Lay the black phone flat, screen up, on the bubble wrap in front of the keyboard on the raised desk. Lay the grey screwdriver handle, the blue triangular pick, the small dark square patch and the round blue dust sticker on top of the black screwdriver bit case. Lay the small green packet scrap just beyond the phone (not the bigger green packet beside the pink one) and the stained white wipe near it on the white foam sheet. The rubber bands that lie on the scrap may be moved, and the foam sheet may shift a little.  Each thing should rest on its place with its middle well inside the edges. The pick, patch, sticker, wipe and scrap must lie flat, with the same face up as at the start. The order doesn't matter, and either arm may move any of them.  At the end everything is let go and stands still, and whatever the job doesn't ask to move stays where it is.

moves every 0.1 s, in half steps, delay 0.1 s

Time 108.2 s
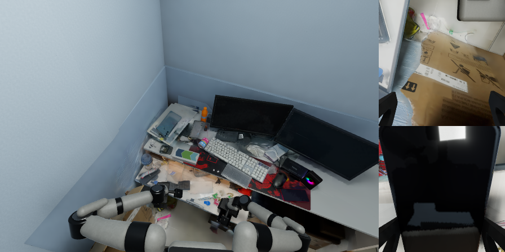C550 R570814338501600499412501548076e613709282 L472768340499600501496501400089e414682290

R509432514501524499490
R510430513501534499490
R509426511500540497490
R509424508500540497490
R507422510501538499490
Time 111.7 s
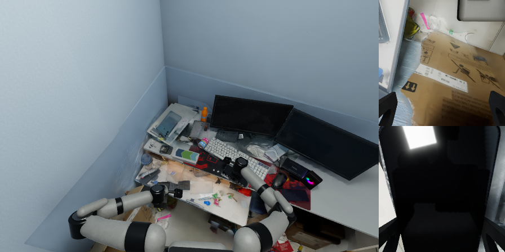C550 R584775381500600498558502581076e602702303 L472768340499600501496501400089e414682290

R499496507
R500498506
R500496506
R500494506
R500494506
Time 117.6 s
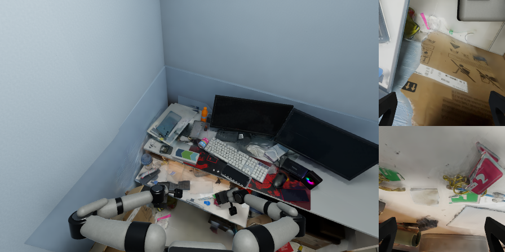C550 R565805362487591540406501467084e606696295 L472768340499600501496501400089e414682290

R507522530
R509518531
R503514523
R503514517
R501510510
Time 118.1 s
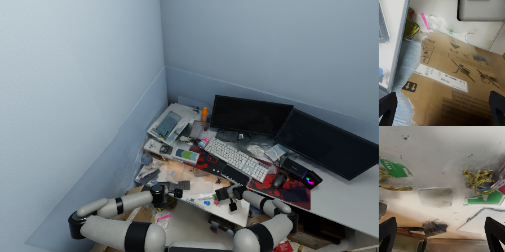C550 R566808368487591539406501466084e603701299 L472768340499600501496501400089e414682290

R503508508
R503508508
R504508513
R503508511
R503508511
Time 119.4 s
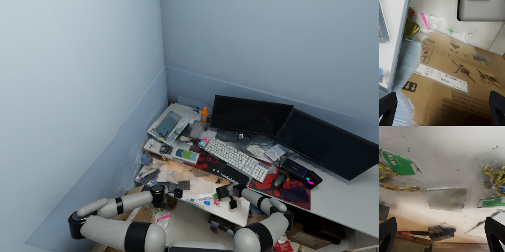C550 R568811372487591539406501466084e601704301 L472768340499600501496501400089e414682290

R497502503501496499467
R496504501503496500480
R496506501501494501500
R496510501501492501500
R493510504504490501500
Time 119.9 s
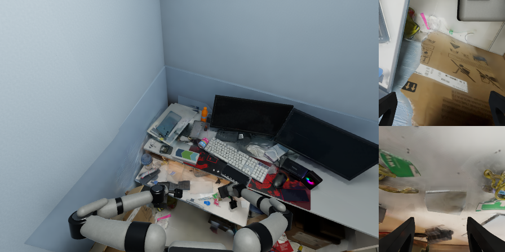C550 R567812372485591539408501462050e600705301 L472768340499600501496501400089e414682290

R490508504504490501500
R492508503503492503500
R496508501
R497510500
R496510501
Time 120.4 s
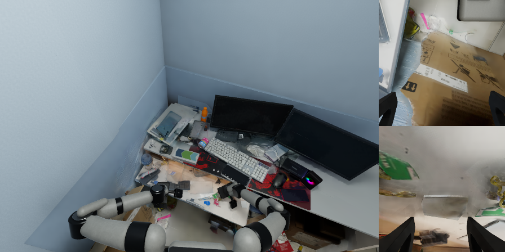C550 R566814372482590539410501457050e599706302 L472768340499600501496501400089e414682290

R496508501
R497504503
R497506503
R496506501
R496508501
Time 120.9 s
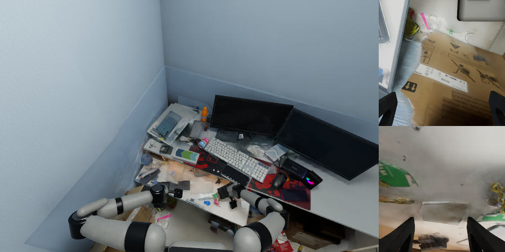C550 R566815372481590539410500457050e599707302 L472768340499600501496501400089e414682290

R497508503
R496508501
R496508501
R496508501
R496508501
R496508501
R497506503
R496508501
R496508501
R496508501
R497508503
R496508501
R496508501
R496506501503500497495
R497508503503500497495
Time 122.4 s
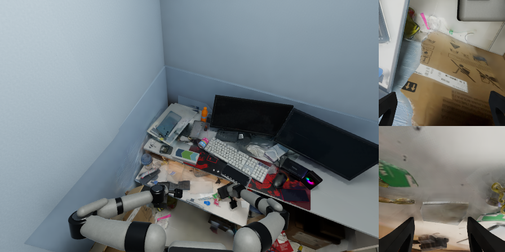C550 R566815372481590539410500457050e599707302 L472768340499600501496501400089e414682290

R497506503503500497490
R501502501504500499490
R501502499501500499490
R503502500503500497490
R504502501501500499490
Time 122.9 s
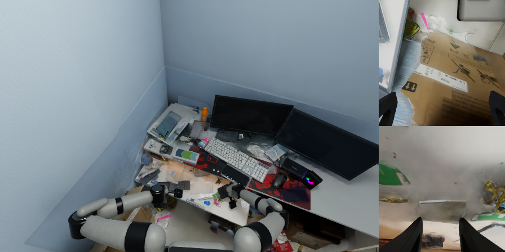C550 R565815372481590539410500456033e599707302 L472768340499600501496501400089e414682290

R506502500501502499490
R503502500501502499495
R503502500501500499495
R501494493501500499495
R497486486501500499505
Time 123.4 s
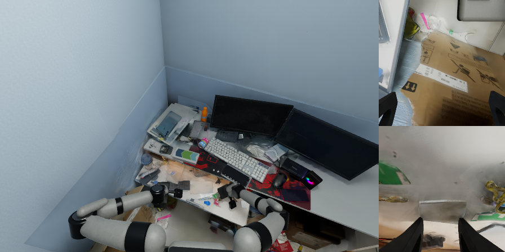C550 R565815372481590540410501456033e600706301 L472768340499600501496501400089e414682290

R498472467500506500500
R497462458500510500500
R473466476500514500500
R450476499500516500500
R428480508500514503500
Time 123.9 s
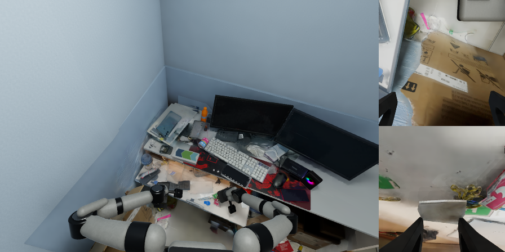C550 R562810365487590541406503465033e603702299 L472768340499600501496501400089e414682290

R417484513501512504500
R424490518500512503500
R425492519500512503500
R418494515499510501500
R417496513499512501500
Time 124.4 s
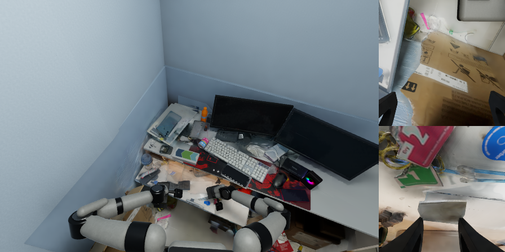C550 R546807370491590544403502475033e599706302 L472768340499600501496501400089e414682290

R418494515499512504500
R449496509499506504500
R468506516499506501500
R478512526500508500500
R469510526500508500500
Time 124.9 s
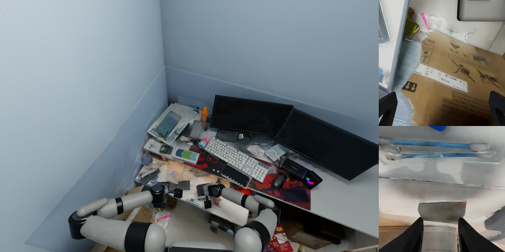C550 R533808374494590544401502483033e591711307 L472768340499600501496501400089e414682290

R469504512
R485506513
R500510517
R504510518
R496508513
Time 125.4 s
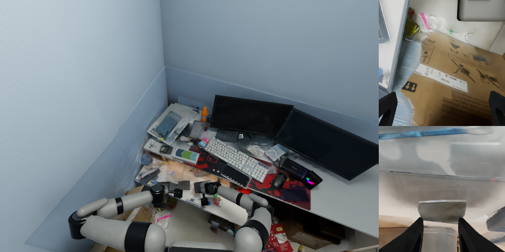C550 R530810378496590544401502486033e587714309 L472768340499600501496501400089e414682290

R490504507
R493504507
R497504509
R499504510
R497504509
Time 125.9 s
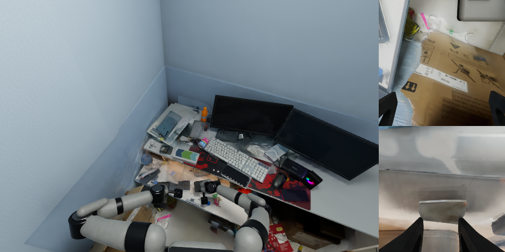C550 R529812380495590544401502485033e585716310 L472768340499600501496501400089e414682290

R497504506
R497502503
R496498501
R496498501
R496498501
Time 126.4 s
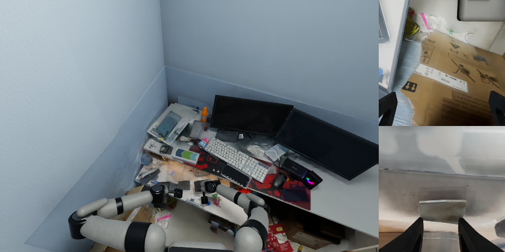C550 R530812381495590544401502485033e584716311 L472768340499600501496501400089e414682290

R496498501
hold
hold
hold
hold
R500500500500500500514
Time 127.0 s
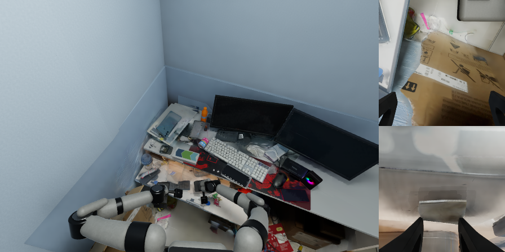C550 R529812381494590544401501485033e584716311 L472768340499600501496501400089e414682290

R500498500500500500514
R500498500500500500510
hold
hold
hold
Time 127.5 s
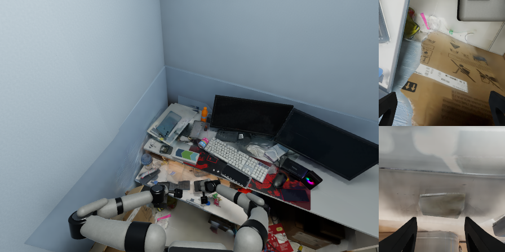C550 R529812381494590544401501485045e586715310 L472768340499600501496501400089e414682290

hold
R493490473
R487478448
R501472434499496501500
R528470440500492500500
R544472456500494497500
R556486468500494497500
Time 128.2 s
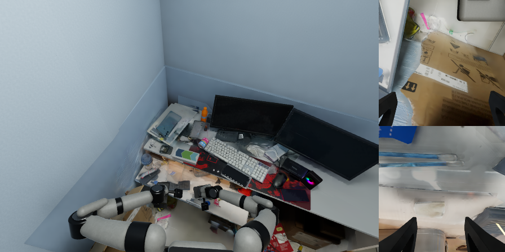C550 R531806367492590542402501479045e593710305 L472768340499600501496501400089e414682290

R565494477500494500500
R575500478503492500500
R556500485
R549500484501496499500
R549496481501492501500
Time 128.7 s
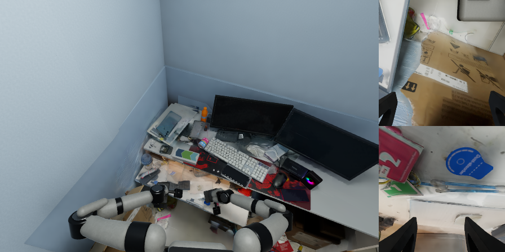C550 R544806362490590542403501474045e602703299 L472768340499600501496501400089e414682290

R569496478500490500500
R559500485
R554498485501496499500
R554498480501492501500
R573500474500492500500
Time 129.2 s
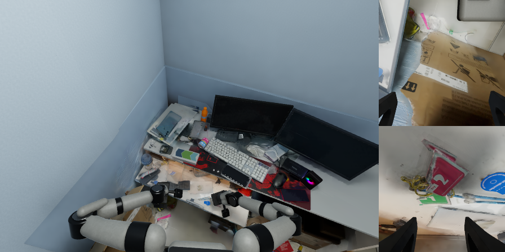C550 R556806357485590541406500467045e606698295 L472768340499600501496501400089e414682290

R556500485
R554500491501494499500
R558502490501490501500
R572504484501492499500
R561504487
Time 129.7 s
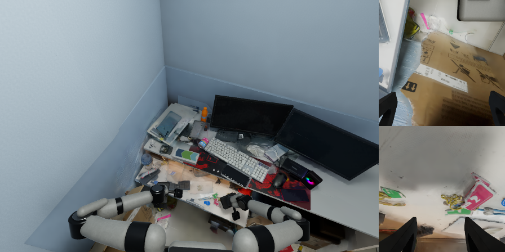C550 R571806353483590540408500461045e609695290 L472768340499600501496501400089e414682290

R533510507500496500500
R516514524501492501500
R514514531503494500500
R506514520501494501500
R503512514
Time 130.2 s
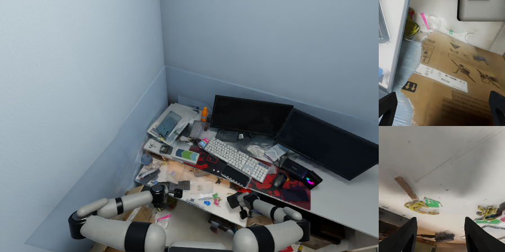C550 R578808356483590540410501457045e609695290 L472768340499600501496501400089e414682290

R503508514
R499506513
R499508513500498500500
R499508510
R500508511500496500500
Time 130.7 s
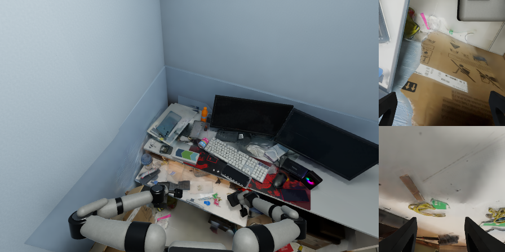C550 R579810360482590540410501456045e608698292 L472768340499600501496501400089e414682290

R500506508
R499504504
R497504500
hold
hold
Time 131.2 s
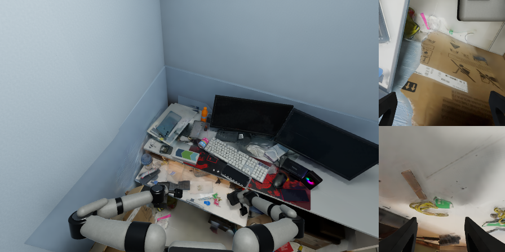C550 R579811361481590540411501455045e607699294 L472768340499600501496501400089e414682290

hold
hold
R497504500500500500461
R496508501500500500461
R494512503500500500474
R494514503500500500494
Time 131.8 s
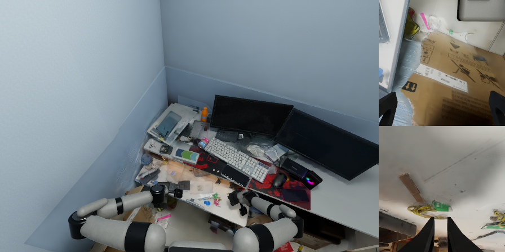C550 R579812362481590540411501455006e607700294 L472768340499600501496501400089e414682290

R496514501501500501506
R497512500501500501506
R499508499500500500505
R497506503500500500505
R499504504501500501505
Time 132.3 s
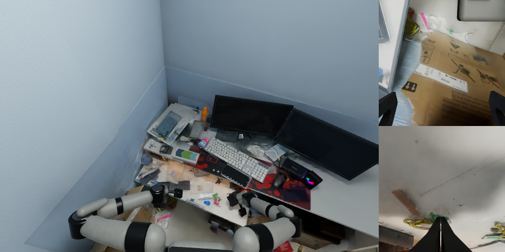C550 R578815361481590539411501455001e606702295 L472768340499600501496501400089e414682290

R499506501501500501505
R500508497500500500505
R500508497500500500505e493498507
R499508493500500500505e493496507
R497508489497500500505
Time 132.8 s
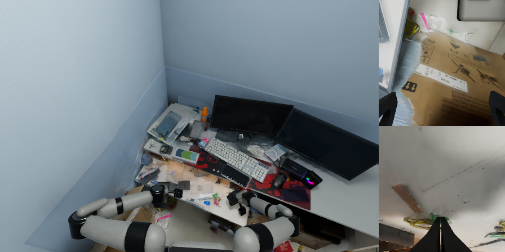C550 R578815363480589541411501455001e605702295 L472768340499600501496501400089e414682290

R496506484497500500505
R496506482497500500505
R496508476497502500505
R491508472497502500505
R493508468
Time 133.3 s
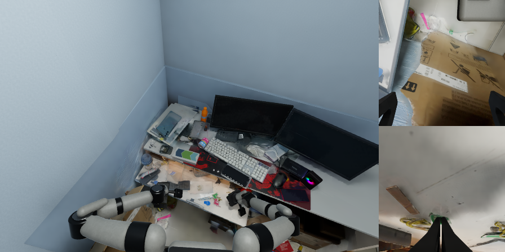C550 R577815361480589541411501454002e605701295 L472768340499600501496501400089e414682290

R494508466
R494508466
R494508466
R496508470
R500508475
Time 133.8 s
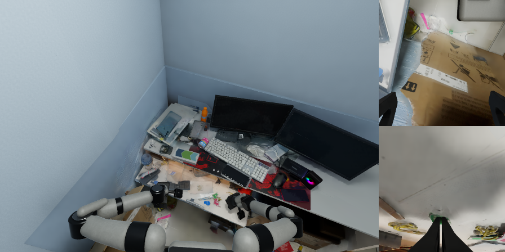C550 R575815357480589541411501454002e606700294 L472768340499600501496501400089e414682290

R500504480
R501500484
R501494487493500496500
R501488493490498493500
R500490497482494487500
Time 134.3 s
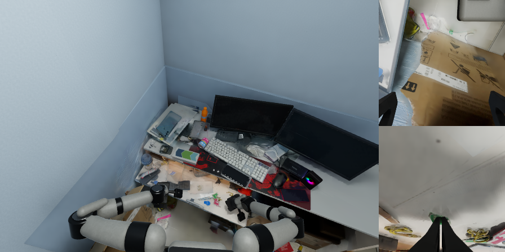C550 R576814353482592536411501454002e606699295 L472768340499600501496501400089e414682290

R496488504474492483500
R487488510472490483500
R490486513472490483500
R492490511472490483500
R489492509470490485500
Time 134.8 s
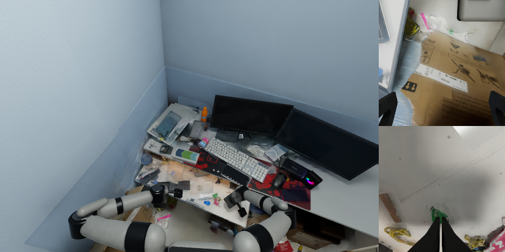C550 R576813353496599510416502446002e599698302 L472768340499600501496501400089e414682290

R487498510482492490500
R489504511493494496500
R496506501
R506502500
hold
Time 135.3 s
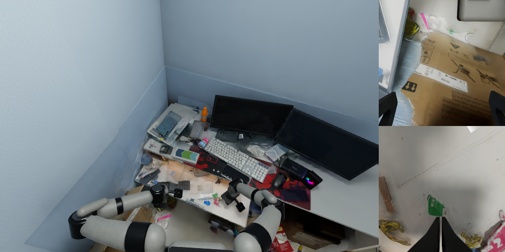C550 R573813355500600501418500443002e593700308 L472768340499600501496501400089e414682290

hold
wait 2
R501502499499500499534
R501502499499498499534
R503504500500496500521
R497504503501494501500
